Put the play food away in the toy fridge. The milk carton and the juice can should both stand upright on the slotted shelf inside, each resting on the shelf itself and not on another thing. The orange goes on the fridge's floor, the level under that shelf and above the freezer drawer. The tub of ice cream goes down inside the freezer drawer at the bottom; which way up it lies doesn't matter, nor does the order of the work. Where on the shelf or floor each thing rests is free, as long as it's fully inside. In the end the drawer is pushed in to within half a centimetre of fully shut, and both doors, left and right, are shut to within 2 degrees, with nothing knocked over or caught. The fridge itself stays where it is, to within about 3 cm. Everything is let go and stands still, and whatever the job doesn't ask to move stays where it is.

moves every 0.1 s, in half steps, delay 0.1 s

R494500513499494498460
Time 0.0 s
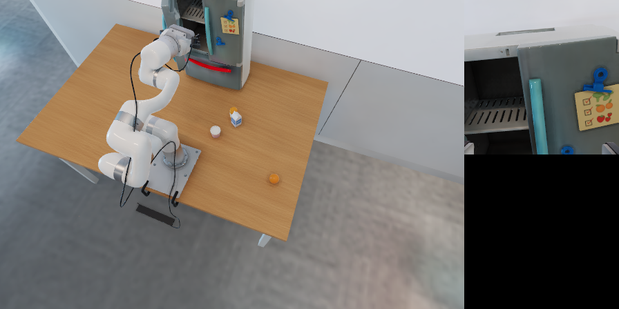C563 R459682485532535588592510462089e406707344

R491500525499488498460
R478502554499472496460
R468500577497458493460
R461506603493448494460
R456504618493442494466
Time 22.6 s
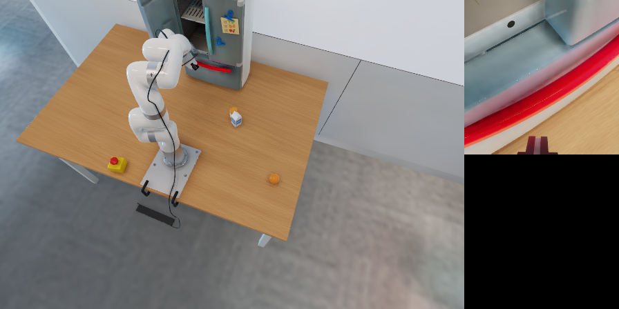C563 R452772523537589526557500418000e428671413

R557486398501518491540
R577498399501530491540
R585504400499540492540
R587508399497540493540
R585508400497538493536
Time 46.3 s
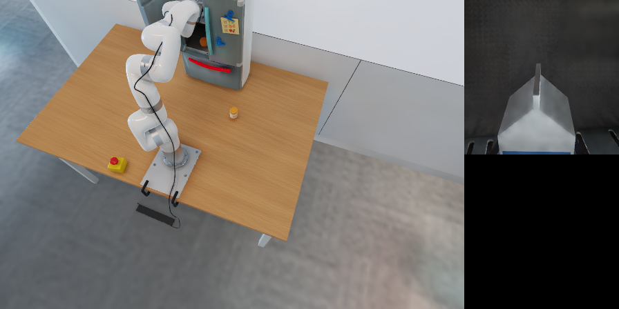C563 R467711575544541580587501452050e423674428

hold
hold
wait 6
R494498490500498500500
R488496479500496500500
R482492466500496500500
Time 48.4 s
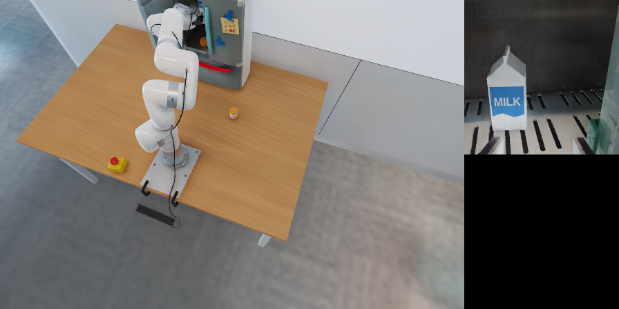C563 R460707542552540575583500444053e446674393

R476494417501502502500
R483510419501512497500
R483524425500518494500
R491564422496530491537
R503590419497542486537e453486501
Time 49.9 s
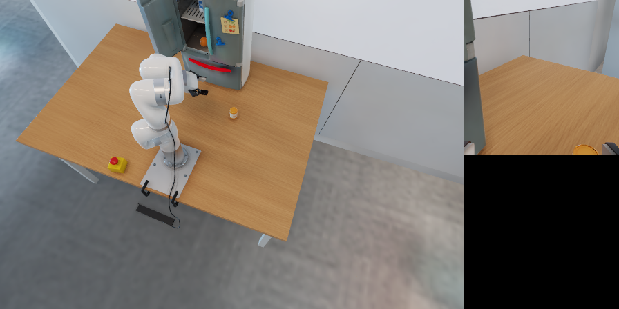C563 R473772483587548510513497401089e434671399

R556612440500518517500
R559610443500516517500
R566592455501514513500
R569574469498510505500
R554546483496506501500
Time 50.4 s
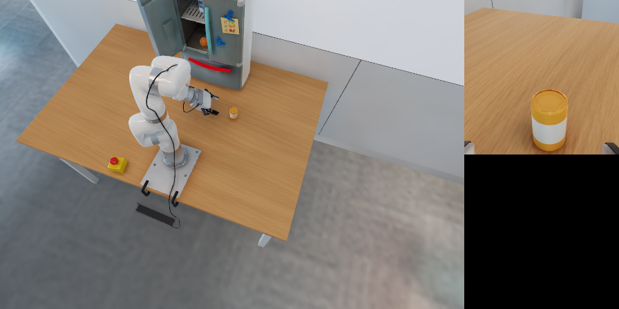C563 R488797473581559502501502400089e431671412

R537526490
R517512495
R505504496
hold
hold
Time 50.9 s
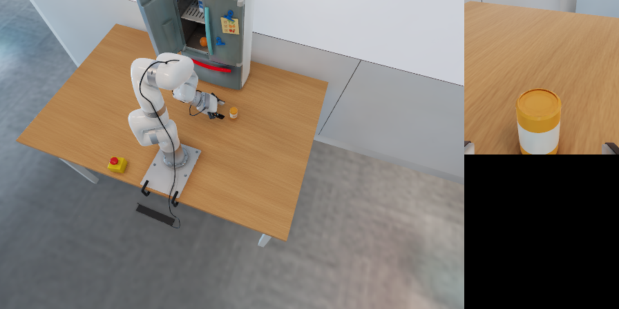C563 R493800471581559500500501400089e430673422

R511504500499500498500
R519508499500500496500
R538514498500500489500
R551520499499500486500
R548522496496500489480
R539518495496500491480
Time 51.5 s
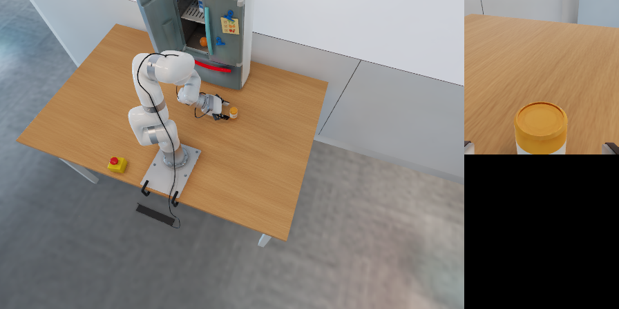C563 R502804472586552501501501400084e428676431

R531514497500502494485
R523512498499500496500
R513506499499500498460
R504502499499500498460
R502500499500500500460
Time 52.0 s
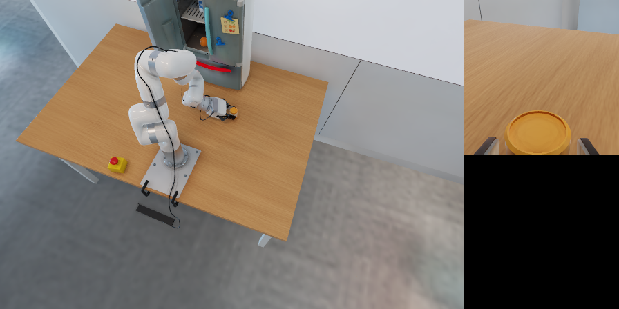C563 R507806472587548501501501400041e428679438

R499502498500500500460
R499502498500500500461
R500500500498500501461
hold
hold
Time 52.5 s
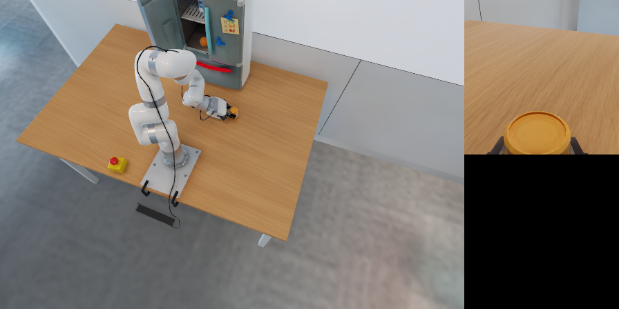C563 R507806472587549501501500400041e428678437

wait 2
R500488500
R500474500
R495440504
R490414508502498499490
R469396531506492500490
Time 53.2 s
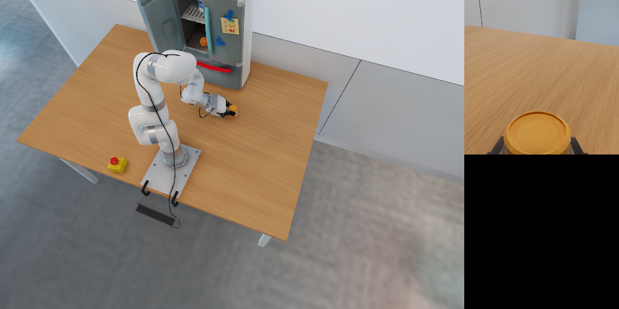C563 R506795472588548501502498400041e431674424

R450388548505488502490
R435388564508482503490
R431390570507478502490
R427392571504476500490
R428390573507478502490
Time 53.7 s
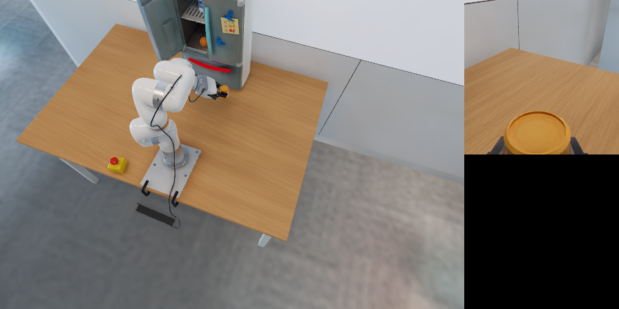C563 R490767486586549515518498402041e437672393

R430388573507478502490
R433388571504478500490
R433388571504476500490e498506477
R434386573504476500490e495502487
R442392566504478499490
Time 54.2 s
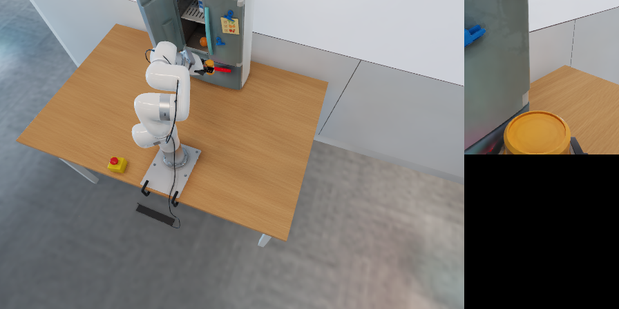C563 R473740504580550533538499408041e440674384

R447400562504478499490
R458418551504482500490
R464428544504484500490
R470436540502484499490
R470436540501484502490
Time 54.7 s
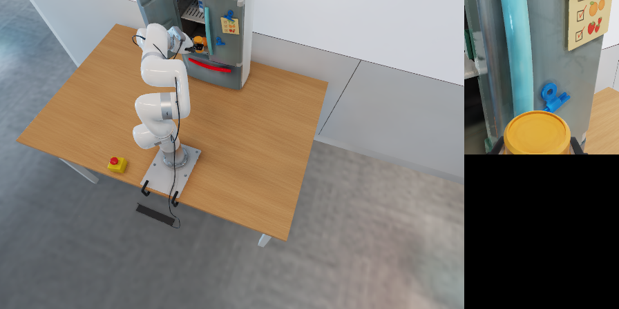C563 R462719517573548548555500416041e440674384

R477436539501482502490
R482434541503480501490
R493452531503486501490
R502466521502490499490e496498500
R504484509
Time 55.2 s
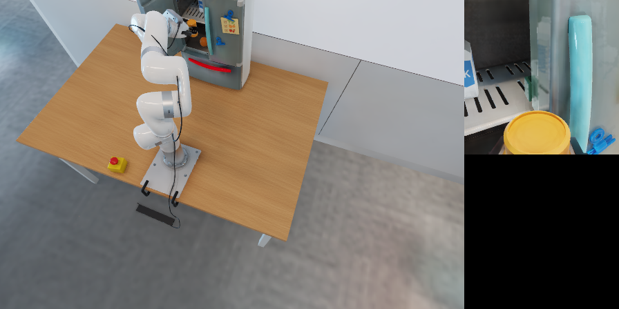C563 R457706526565549559567500426041e441674385

R503494501
hold
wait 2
R501502514500498500490
R505504528
R513508549498496501490
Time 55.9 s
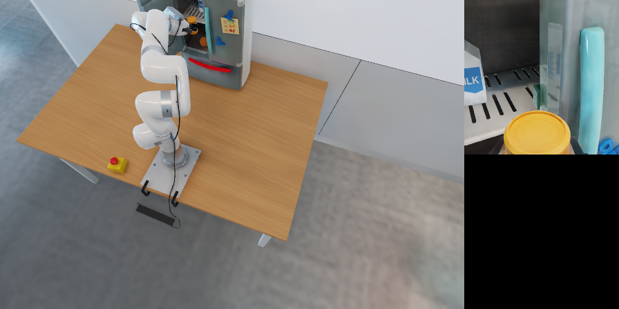C563 R458706529564548560568500427041e439673389

R514510568498494501490
R520512574500496500490
R520512574500494500490
R524508572500494500490
R526506572499494498490
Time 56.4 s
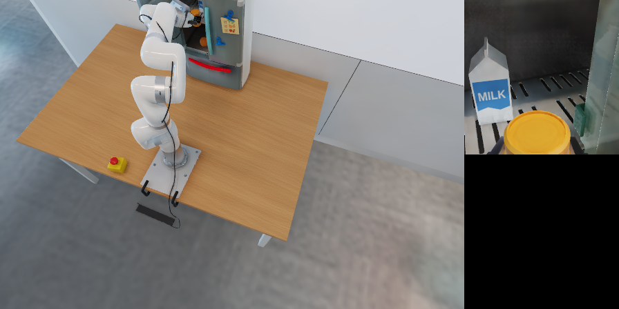C563 R460708548559549565574501432041e434671402

R526506565499494498490
R525506559500496500490
R521508537
R514512520
R506508509499500498518
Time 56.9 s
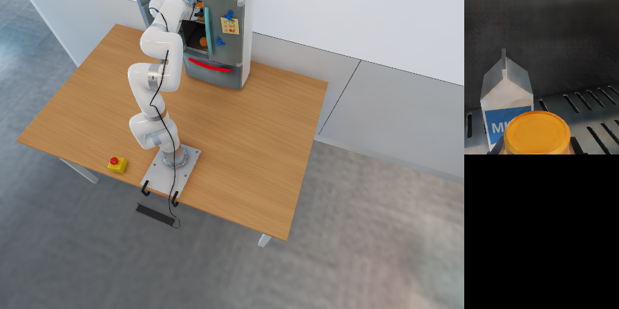C563 R465710561556549567576501435041e429671414

R504504500499500498518
R502500499500500500515
hold
hold
hold
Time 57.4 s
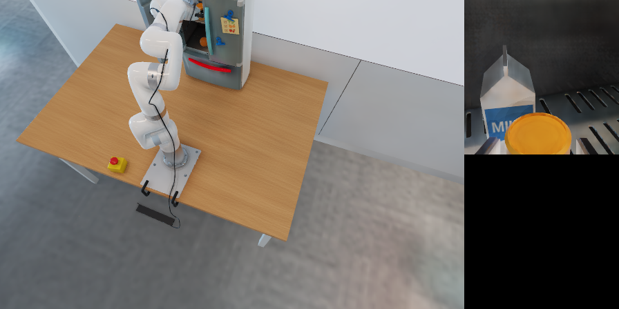C563 R465710561556549567576500435057e430671414

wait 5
R494496491500498500500
R488494481500494500500
R481490467501492502500
R476490456501492502500
R479490440500498500500
R480492428
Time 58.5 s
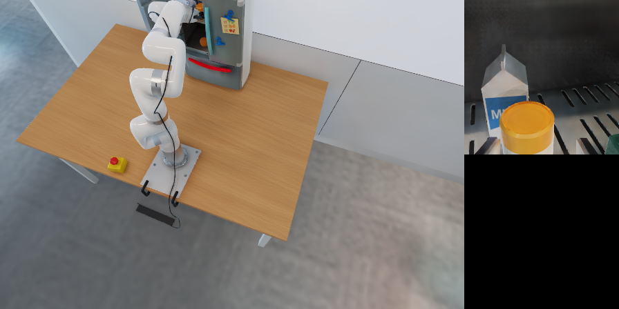C563 R462708551554549568578500438057e434671404

R478490423501506502500
R485490418501512502500
R479488418500512500500
R478488416502514499500
R450480432502508499460
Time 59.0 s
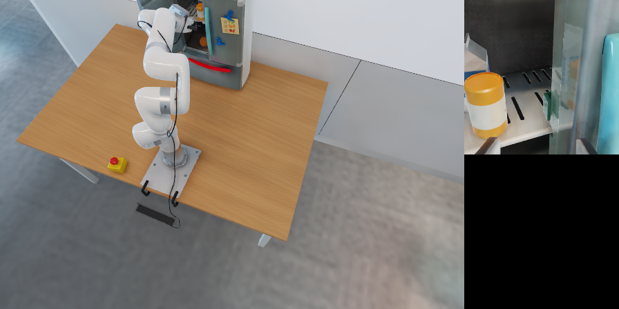C563 R459706529562549561570500429057e440673387

R427472445500502500460
R398462454502498499460
R383458453502498499474e487502484
R371452462501496497487e476496499
R369448467
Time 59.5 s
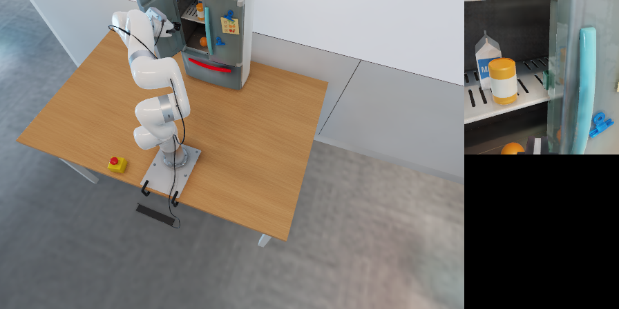C563 R436697515564549559568500427000e439675383

R368450481503498497500
R367450494
R365452518501498497500
R369450538501500497500
R388460561502502499500
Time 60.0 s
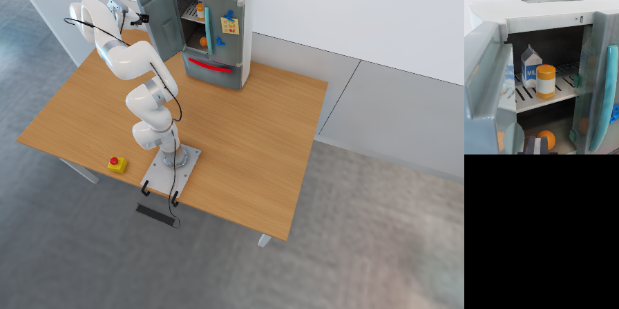C563 R404684515566547558567499425000e428672396

R405468576503502501500
R443478580502502499500
R467484581504500499500
R509492574503502497500
R539498566
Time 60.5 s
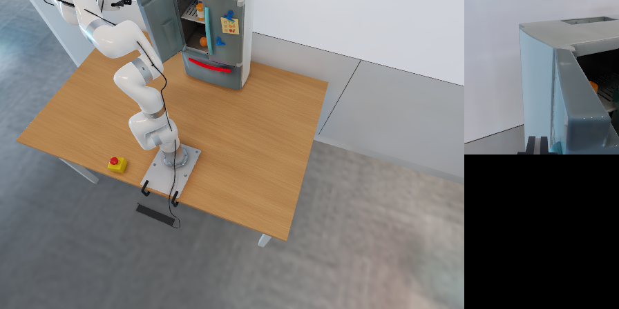C563 R392678535567544559566500425000e416672416

R543500543501502497500
R528500523
R510502509
R505502502
hold
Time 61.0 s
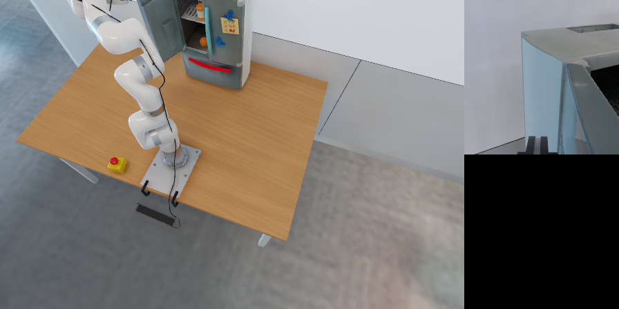C563 R398677541568543559565500424000e417672418

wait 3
R508500493
R517500483502498499500
R541500462502494499500
R562500444500492500500
R591496426500492500500
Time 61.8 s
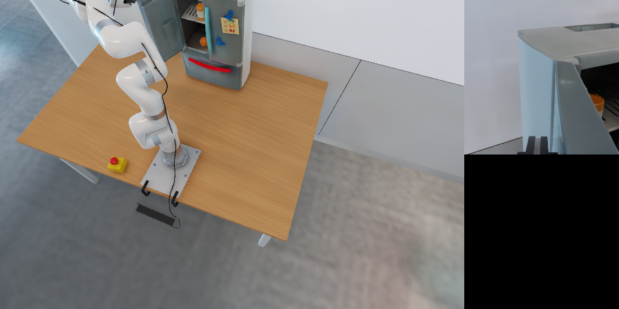C563 R405678535565543563569501428000e422672407

R609498421500490500500
R627500435502488499500
R638502452500488500500
R647504481499488503500
R645504508501488502500
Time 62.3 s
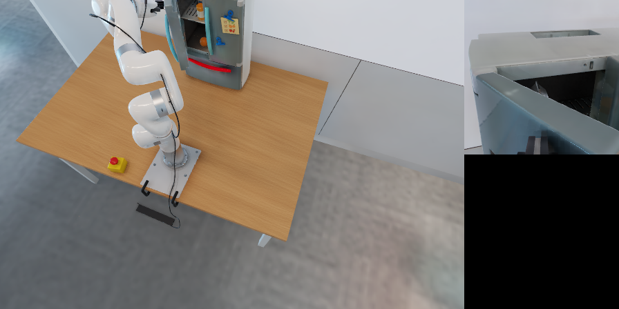C563 R434677523555542572580500440000e436674383

R631506526501490502500e511508483
R610508539499490503500e500498506
R578508536498494501500
R557508529499498503500
R531504524
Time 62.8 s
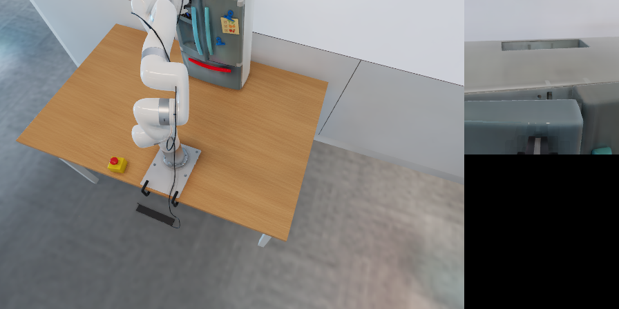C563 R458678531548542577585501447000e439675380

R522502517
R508502510
R501502504
R501502502
hold
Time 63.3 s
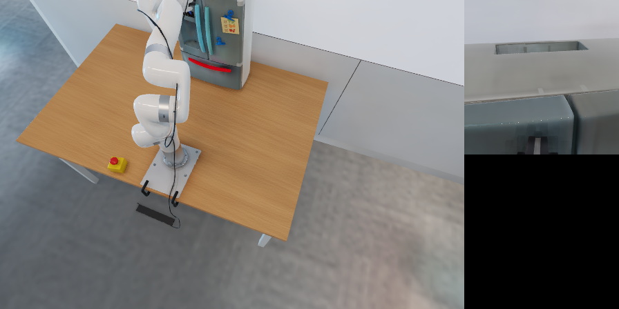C563 R461678533548542577585501447000e439675381

R496500491
R492500480
R479494452
R467490431
R457484424502498499540
R456484425502498499540
